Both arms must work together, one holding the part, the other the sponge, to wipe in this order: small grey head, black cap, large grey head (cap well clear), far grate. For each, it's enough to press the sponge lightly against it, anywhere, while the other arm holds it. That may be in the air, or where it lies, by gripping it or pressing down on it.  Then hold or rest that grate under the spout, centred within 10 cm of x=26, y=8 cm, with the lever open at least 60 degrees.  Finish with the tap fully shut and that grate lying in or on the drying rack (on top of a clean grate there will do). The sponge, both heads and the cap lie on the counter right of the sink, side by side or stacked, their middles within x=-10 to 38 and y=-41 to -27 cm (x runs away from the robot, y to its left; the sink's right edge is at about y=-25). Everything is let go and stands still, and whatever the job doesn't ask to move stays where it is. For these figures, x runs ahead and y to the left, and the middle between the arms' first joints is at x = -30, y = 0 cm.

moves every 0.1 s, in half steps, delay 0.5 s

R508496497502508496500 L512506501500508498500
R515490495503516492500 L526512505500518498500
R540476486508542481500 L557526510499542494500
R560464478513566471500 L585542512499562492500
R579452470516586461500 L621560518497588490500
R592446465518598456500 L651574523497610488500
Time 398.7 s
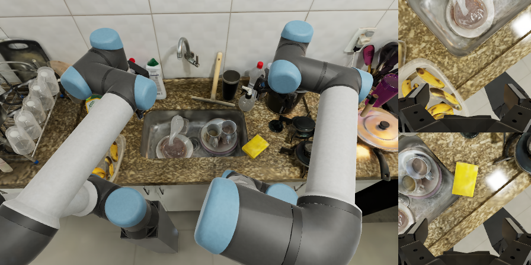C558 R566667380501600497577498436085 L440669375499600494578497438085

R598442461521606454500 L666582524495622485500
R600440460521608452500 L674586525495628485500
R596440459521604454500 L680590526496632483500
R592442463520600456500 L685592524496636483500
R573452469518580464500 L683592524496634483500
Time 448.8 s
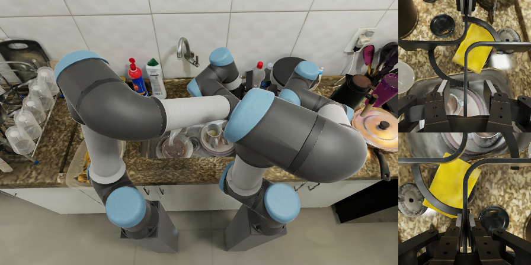C558 R587712398491600501515500599006 L551699402542590494486500401040

L500556498
L500538498
L500522498498500500475
L500512498500500500476
L500506500500500500476
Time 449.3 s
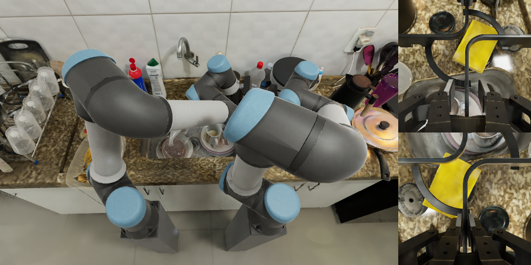C558 R587712398491600501515500599006 L551707403545589494485501401027

hold
L500500500500500500485
L500498500500500500495
L500498500500500500495
R498498500500500500528 L500498500500500500495
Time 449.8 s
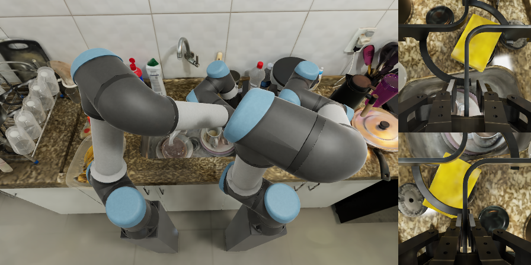C558 R587712398491600501515500599006 L551713403545589494485501401019

R498498500500500500528
R498498500500500500528
R500498500500500500528
R500482500500500500515
R500464500
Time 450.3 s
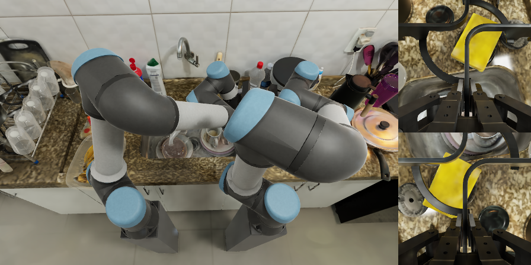C558 R588712398491600501515500599006 L551713403545589494486501401005

R496424504502502502500
R489390507502504504500
R459378528508510517500 L484498502500494500495
R431376548515516530500 L465500507500486500495
R392396574524524547500 L416506514500468500495
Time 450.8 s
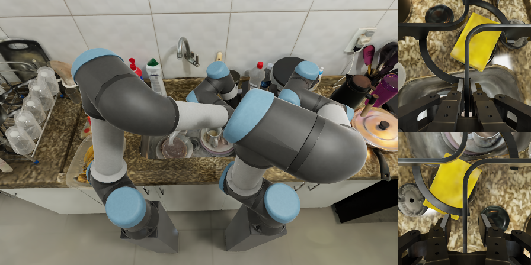C558 R587712397491600501515500599034 L551713403545589494486500401005

R364414593530530559500 L371510520500450500495
R341428609535534572500 L329516526500434502495
R326436620539538578500 L300518529500422502495
R321440623540538580500 L284520531500416502495
R321446621540538582500 L276520532498414502495
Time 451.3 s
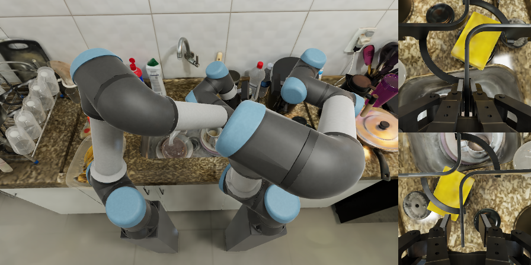C558 R583698400485599505518498598034 L550713403545589495488500401005

R319446623540538584500 L278520531498414502495
R317448623540540584500 L280520531498416502495
R326450616538536580500 L278520529500414502495
R359462587530528565500 L331516522500436502495
R368464578526524559500 L329516522500434502495
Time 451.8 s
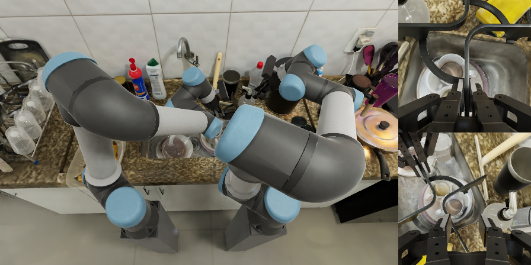C558 R557686418452582531541490591034 L521716407543590511525500403005

R392474558521518548500 L378510514500454500495
R380482573520518546500 L376510516500452500495
R367492590520518544500 L370512517500450500495
R366504597517514536500 L386510515500456500495
R370516602513510527500 L402510515500462502495
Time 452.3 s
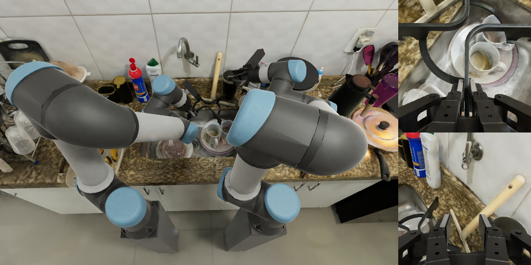C558 R535679435435554554560492580034 L493719412535590525560500420005

R393522584508506519500 L433506510500474500495
R417524568505504511500 L459504506500484500495
R445520545501502506500 L478502502500492500495
R469514529 L488500501
R484510517 L494500501
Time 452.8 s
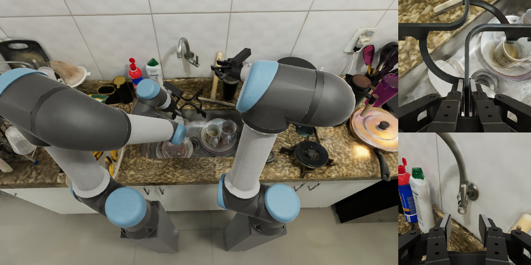C558 R517676448431532565568498573034 L474720414527590533578499437005

R493508509
R497506506
R498506504
R500506504
R500504502
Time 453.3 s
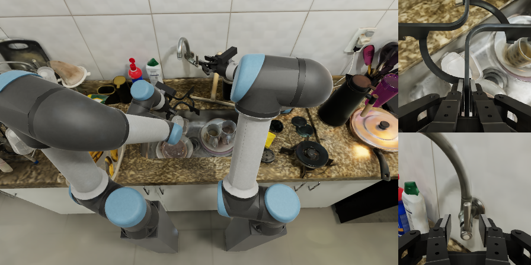C558 R506678457431526567570500572034 L467721415524591535583499444005

hold
hold
hold
hold
R489504513
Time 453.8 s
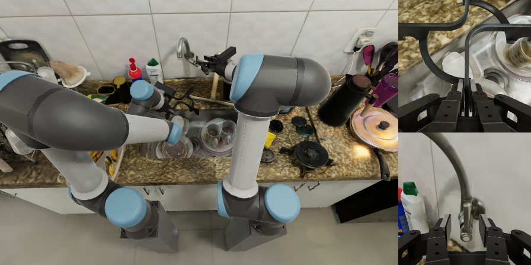C558 R505678458431526567570501571034 L467721415524591535583500445005

R477508526
R462516542500500500490
R450520555500500500490
R448520555500500500486
R451518551500500500487
R462514535507500493494
R472510519513500487494
R478508504527500472494
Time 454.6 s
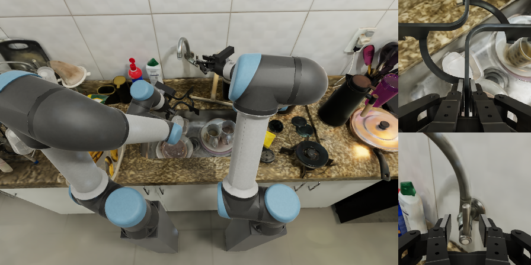C558 R503680460431526567570501571034 L467721415524591535583500445005

R481506492540500460494
R481506486551500449500
R480508482558500441500
R480512478563500434500
R478516478567500430500
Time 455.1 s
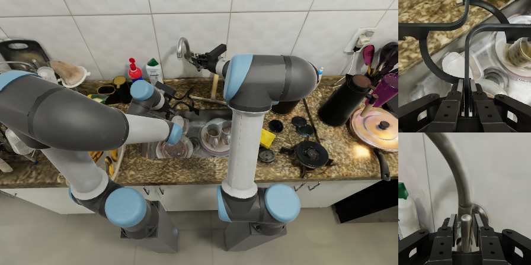C558 R496682467432526568570496571018 L467721415524591535583500445005

R480520478569500428500
R480524478571500427500
R482526480569500428500
R484528482569502428500
R487528485565502434500
